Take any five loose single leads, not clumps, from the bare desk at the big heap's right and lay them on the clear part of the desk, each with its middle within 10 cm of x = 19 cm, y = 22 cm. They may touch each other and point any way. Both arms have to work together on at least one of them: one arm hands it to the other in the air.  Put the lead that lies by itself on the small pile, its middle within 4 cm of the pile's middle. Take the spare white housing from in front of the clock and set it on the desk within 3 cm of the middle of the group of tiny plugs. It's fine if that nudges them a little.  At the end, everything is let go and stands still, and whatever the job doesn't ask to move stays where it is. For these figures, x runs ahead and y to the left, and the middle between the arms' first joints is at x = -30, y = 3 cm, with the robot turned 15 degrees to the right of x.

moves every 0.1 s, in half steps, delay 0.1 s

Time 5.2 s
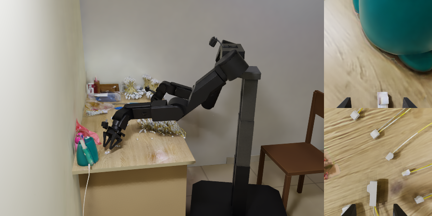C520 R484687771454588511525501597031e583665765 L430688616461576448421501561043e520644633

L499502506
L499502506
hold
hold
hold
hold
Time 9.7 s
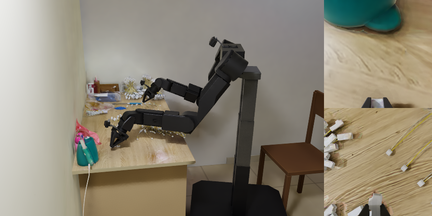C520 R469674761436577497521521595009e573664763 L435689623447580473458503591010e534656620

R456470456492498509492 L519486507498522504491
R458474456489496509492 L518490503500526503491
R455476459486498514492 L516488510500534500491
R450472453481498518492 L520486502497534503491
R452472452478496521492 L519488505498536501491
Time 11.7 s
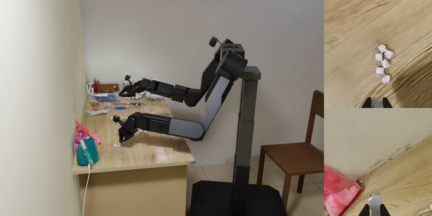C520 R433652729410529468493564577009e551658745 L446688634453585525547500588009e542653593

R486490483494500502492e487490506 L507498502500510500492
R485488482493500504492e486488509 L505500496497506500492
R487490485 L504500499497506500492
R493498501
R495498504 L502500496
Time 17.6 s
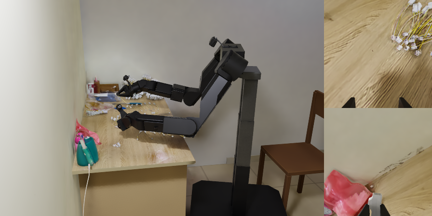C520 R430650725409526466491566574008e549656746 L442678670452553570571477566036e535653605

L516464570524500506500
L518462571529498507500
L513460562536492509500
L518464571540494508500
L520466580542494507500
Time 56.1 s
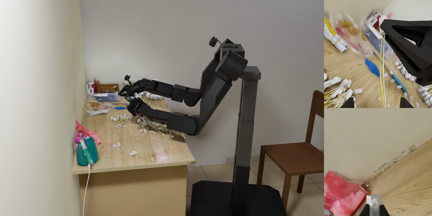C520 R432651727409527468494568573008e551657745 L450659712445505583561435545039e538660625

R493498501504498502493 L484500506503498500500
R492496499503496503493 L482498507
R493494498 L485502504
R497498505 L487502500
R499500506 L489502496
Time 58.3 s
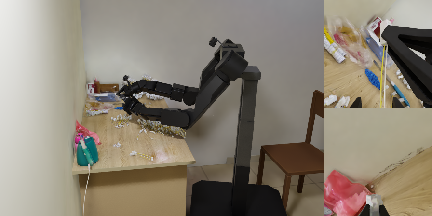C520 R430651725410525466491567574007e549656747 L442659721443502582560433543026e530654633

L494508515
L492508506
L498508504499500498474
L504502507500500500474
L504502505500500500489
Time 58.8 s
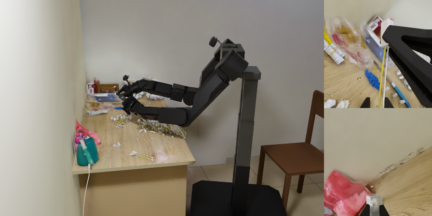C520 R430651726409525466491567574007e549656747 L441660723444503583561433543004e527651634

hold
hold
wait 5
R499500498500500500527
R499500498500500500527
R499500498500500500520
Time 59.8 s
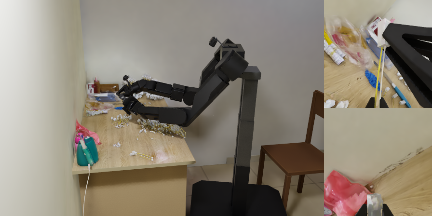C520 R430651726409525466491567574021e549656747 L440660722443503582560433544004e527651634

R500502500 L504498502
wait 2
L501496502
R511484517 L511508491
R523468533 L517522480
R535468557503508497500 L525528464496500498497
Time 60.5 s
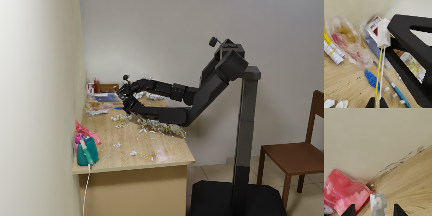C520 R431649726410526465490566574032e550656747 L441661722444503583560433544004e528652633

R543488573506516492500 L526526447489500499497
R540498558506514492500 L520504452491500502497
R535506549506516492500 L521490451488500502497
R535510551509518489500 L528490443483502501497
R540518555510518487500 L530490430483502504497
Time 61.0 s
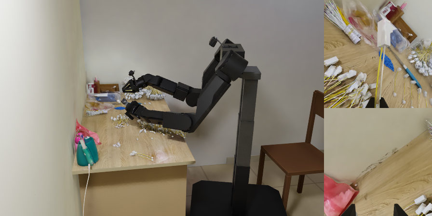C520 R439647738409535477505563577032e555659751 L446667712445515582558436551004e534656624

R542520559510520487500 L528496424481500503497
R540518555510520487500 L530494430481500503497
R539516553510518487500 L533490433481500503497
R541518552510518487500 L532492432480500501497
R540520555510520487500 L532492429478502502497
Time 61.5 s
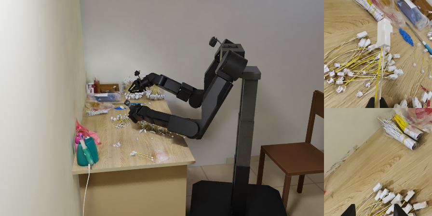C520 R449653752413549496527554580032e560661753 L453671695446533578556445562004e540658609

R540522548508518485500 L530494430480502504497
R540520548510516484500 L529494429481500503497
R538520549511516485500 L532498429479500499497
R539522550510518487500 L532496429480500501497
R540524548508518485500 L530492430480500501497
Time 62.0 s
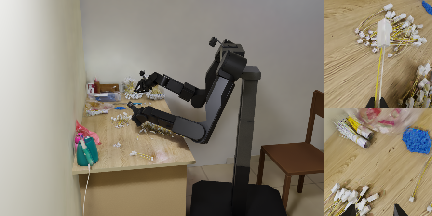C520 R459659766422561516549542576032e564662757 L460673675448550569555458572004e546656594

R540524548510518484500 L530496430479500499497
R541522549511516485500 L529494432480502501497
R541522549510516484500 L529498429478502502497
R542524551510518484500 L531500428477500501497
R538524549510518484500 L533502431479500499497e532484455
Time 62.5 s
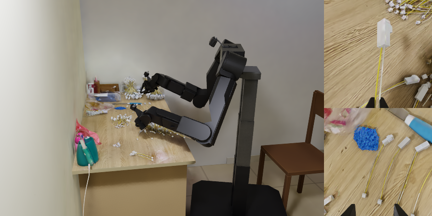C520 R469663778435568534566528570032e567662761 L467676657450565557554472579004e552651581

R537530547509518482500 L531500435480502501497e532484457
R535534549509518482500 L531504435482502500497
R535536549510518481500 L529506432479502499497
R533538546509518480500 L529508432479500499497
R529538544509518480500 L529510434482502500497
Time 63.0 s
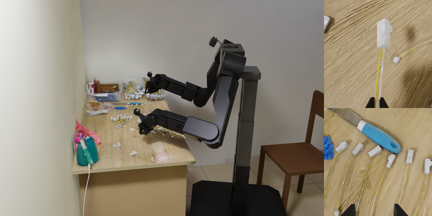C520 R476667788449572547578515561032e569661764 L473680642452575545554485583004e557646572

R524536545510520481500 L533514436484502500497
R519536544499512483500 L528516437484500500497
R511534541489506483500 L526512450487502500497
R512524545490506488500 L519506463491502502497
R509520539492506491500 L514504467494500502497
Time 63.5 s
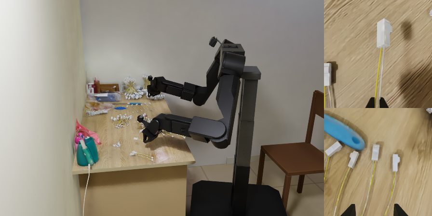C520 R481676797465578552585503553032e568660767 L479685627454582535554494584004e563640564

R509518529491506492500 L515504474496502501497
R505512519493504495500 L510500484
R502508522497504497500 L507500484496500501497
R501510517496502495500 L507502484
R501510520495502494500 L509504482496500501497
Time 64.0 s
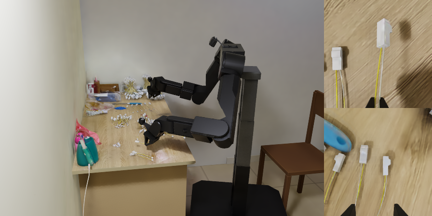C520 R482680801470583548586501551032e567658769 L480687623455583533555497584004e565638561

R502508522495504497500 L510504481
R502508522495504497500 L507504481496500501497
R503510519496504495500 L509506480
R503508516497504497500 L506502485
R502504512 L505502488
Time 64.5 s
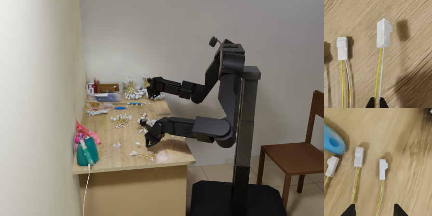C520 R482682803473585546586500550032e566657770 L482688620455583531555499584004e567637560

R503502510 L502500490
R502500509 L502500490
R502500509 L502500490
R502500509 L502500493
R502498509
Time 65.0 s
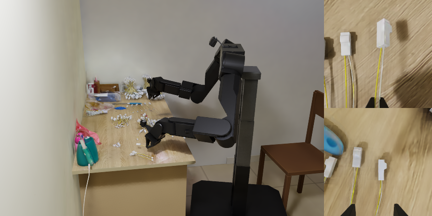C520 R482682804474585545587500550032e566657770 L482688619454584531555499584004e567636559

R501498504
hold
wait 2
R494510515496504498500 L500510500
R489516527495508497500 L500518500
R492512525497508497500 L501520502
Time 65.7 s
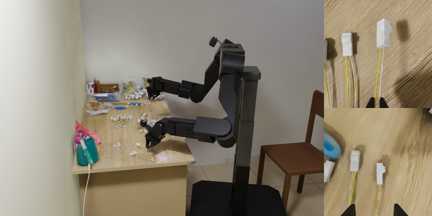C520 R481683806475586544588501548032e565656771 L482688619453583531555500583004e567636559

R496516517497506497500 L502524499
R498522517496506495500 L502530496
R497520515495506497500 L503534495498496494497
R496514511 L505534496498498494497
R498514504 L503530503
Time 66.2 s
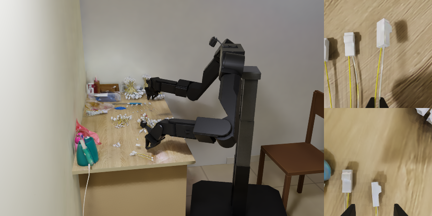C520 R479687811479588543590501543032e561653771 L482690618452583530556502583004e568636559

R500518500 L501530502501496494497
R499518498 L503530503501496494497
R499518496 L503530503
R499514496 L501526502
R498508494 L501524502
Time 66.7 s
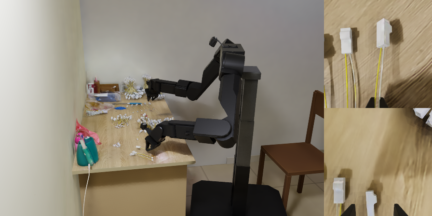C520 R480690813480588544590500543032e561653771 L482692618453583529555502583004e567637560

R496504493 L503520503
R495502491 L503518503
R496502493 L503518503
R498502491 L503518503
R498504491 L501514502
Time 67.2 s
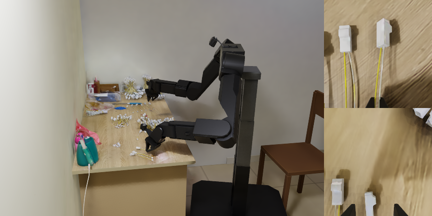C520 R480690813480588543590500543032e560653771 L482694618454584529555501584004e567638560

R498502494 L500506500
hold
hold
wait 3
R499508498
R499514498
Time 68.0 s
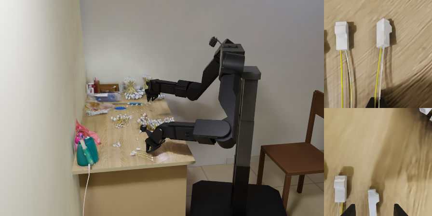C520 R479690813479588544590500543032e560653771 L482695618454584529554501584004e567638561

R500522497
R500524497
R500524500
R498522501
R498512501499502498467 L500500500500500500517
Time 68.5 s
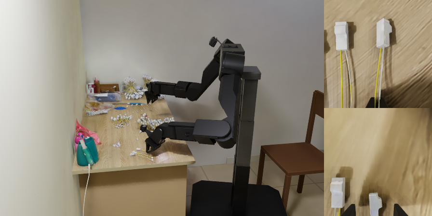C520 R479695813479588543590500543032e560654770 L482695618454584529554501584004e567638561

R498502501499502498467 L500500500500500500517
R497502500499500498482 L498500501501500502513
R498500501500500500492 L497496500
R500500500500500500492 L499496498
R500502500500500500492 L499496498
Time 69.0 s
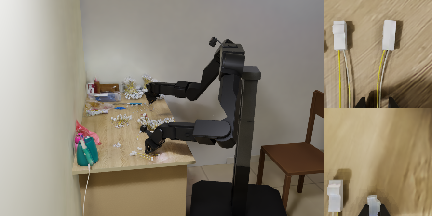C520 R479696813480588543590500543009e559653770 L482695618454584529554500584019e567638561

hold
R499478498498496504492 L500476500506502501500
R496454495496492508492 L500456503508502501500
R482430478498484520492 L487436529517500504506
R472424461499480527492 L478418558525502508506
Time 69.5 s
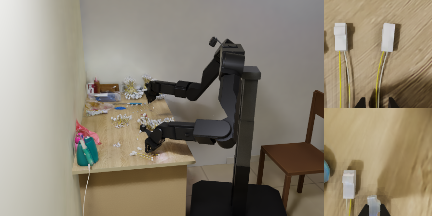C520 R476690809472589537588507548009e560654769 L482692619456583534553493585021e567639561

R469434450499480524492 L473422577525504511510
R468446446499482521492 L467426585524504514507
R470458442498484520492 L474434584525506511500
R471468433497484518492 L476442580522506510506
R470470436499486514492 L470442577519504510506
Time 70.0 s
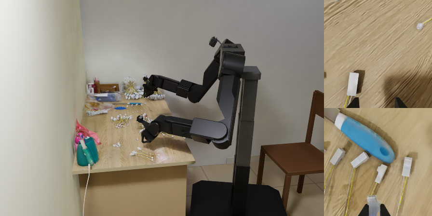C520 R469678798454583530578523558009e562657767 L477683632453575546553482583031e564643566

R467468436499486514492 L473444580519504510500
R463466434499486514492 L473448580518504509505
R465466433497488513492 L477454579514504507500
R462464433499488514492 L477456579514504507500
R460462437498484520492 L474458579519504507500
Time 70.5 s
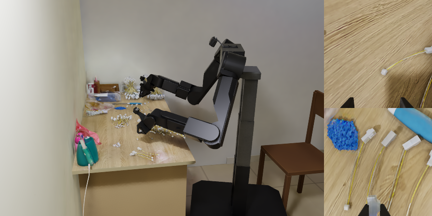C520 R462673783443579522569532564009e560658761 L471675648451567556553473580038e557649575

R464466439496480524492 L473462577525502508500
R478474458498484517492 L476474556519500505500e483524545
R481480459497486515492 L475482552520500502500e484524547
R477482454495484519492 L468478555525498505500
R482486453496486517492 L467476551522498505500
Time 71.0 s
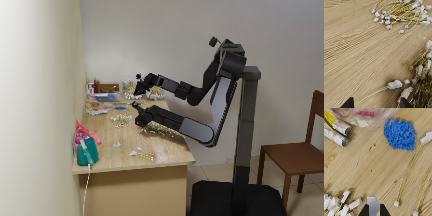C520 R453665770427568510552545573009e559659756 L467670665449554567556461573039e553655586

R483486454496486517492 L470476554521500503500
R479484450494484518492 L466474559524500504500
R479484453496486517492 L468476561523498502500
R476486447496486517492 L469478562521498503500
R474486444496484517492 L469478565522500505500
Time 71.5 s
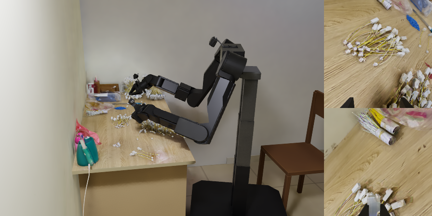C520 R445659756415553495530556577009e558660752 L460665682447536577557449564039e548659600

R474488444496484514492 L469480562521500503500
R471490443496486514492 L470482561518500500500
R466482437496484517492 L472484563518500500500
R465482433494482515492 L470480564518500503500
R469486438496484514492 L473482561517502502500
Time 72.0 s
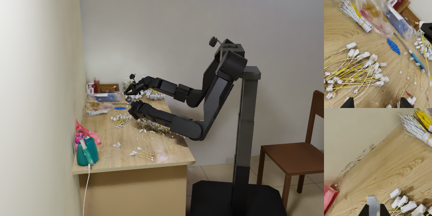C520 R438654741410538479510564576009e555660748 L453661697445520581558440554039e542660612

R473492449499488511492 L477486550514502501500
R478494455499490508492 L478490539511500501500
R482494463498490507492 L482490531510500499500
R486494470499492506492 L483490527508500501500
R492498484 L488488517
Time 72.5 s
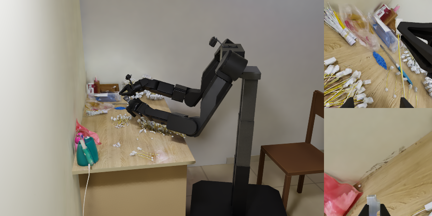C520 R433652732409530472498566575009e552658746 L450659706446512583559435548039e538659620

R493498482500496503492e493492514 L490490513
R492496481500494503492e493492516 L490488513504500502500
R492498484504494502492 L488484517507500502500
R492498499503498503492 L490486519
R493500498503498503492 L490486516
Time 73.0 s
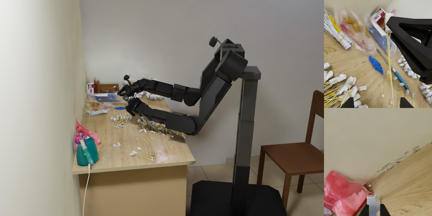C520 R431650727409527467493567574009e550657746 L449659709445509583559434546039e537659623

R494500492503496503492 L489486515504500502500
R495500494 L492486512
L494490508
Re499496514 L494488502
Re500496516 L494488502
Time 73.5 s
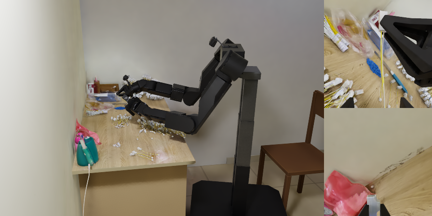C520 R430650725410525465490568573009e549656746 L448659711445508583559433545039e536658625

R499500506 L494488502
R499498508 L494488502
L495490504
L497494503
L500498503
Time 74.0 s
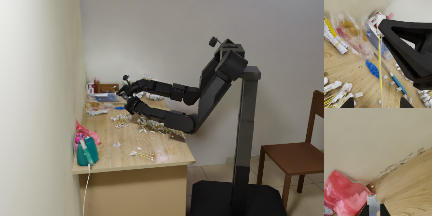C520 R430650725410525466490566574009e549655748 L447657712445507583560433545039e535658625

L501500502
hold
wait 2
L491502518501500502494
L484504531501500502494
L483506535
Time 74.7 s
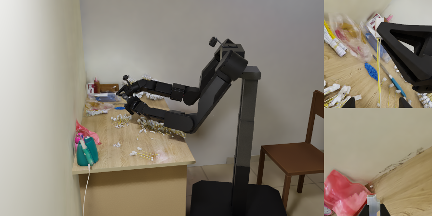C520 R430650725410526466490566574009e549655748 L446657715445505583560433543033e534657627

L490508522
L490512513496500498493
L491512511496500498493
L490506513
L492502515
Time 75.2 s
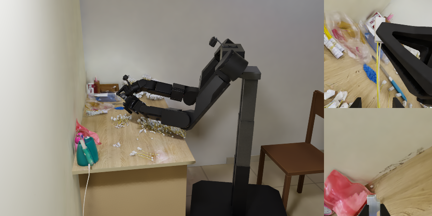C520 R430650725410526466490566574009e549655748 L443658719445506584559432544026e530654631

L493506514
L495508512e483484501
L495506509e482484497
L494506499496500501474
R501500494 L495504494498500501474
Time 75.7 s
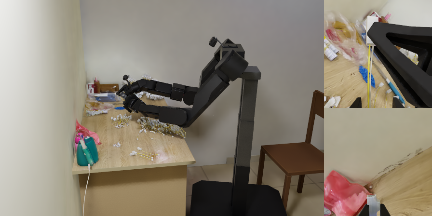C520 R430650726409526466491566575009e549655748 L443658724446506584560432543012e527652633

R502502496 L496502493498500501489
R502502496 L498498494
R502504499 L501498494
R502504499 L501498494
L499496496
L499498496
L500498497
hold
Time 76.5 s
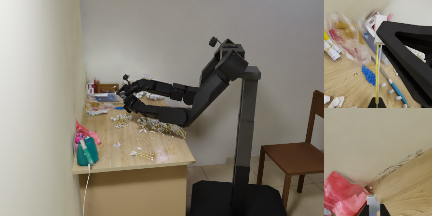C520 R430650726409525466490566575009e549655748 L442659723445506584559433544001e527651633

hold
hold
R500502500500500500526
R500502500500500500526
R500502500500500500519
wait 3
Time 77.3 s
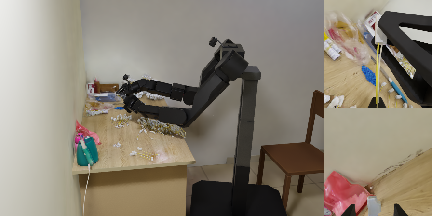C520 R430650726409525466490566575033e549655749 L442659723446506584560433544001e528652631

hold
R511484517 L508512488
R524468532 L516524479
R534466553502508499500 L523526462494500499500
R537474576508518494500 L532530455490500498500
R530484558506514495500 L528512468493500501500
R527492545506512495500 L530502464488502502500
